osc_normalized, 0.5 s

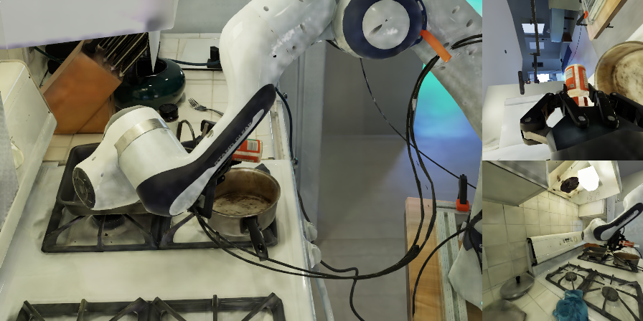R 490 -51 171, -56 -80 -21, 11 18 -98, 44. Camera 293 1054 857, 14 -83 -54, -99 -17 0

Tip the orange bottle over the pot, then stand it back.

[0.076, -0.339, 0.011, 0.115, -0.559, 0.000, 0.91]
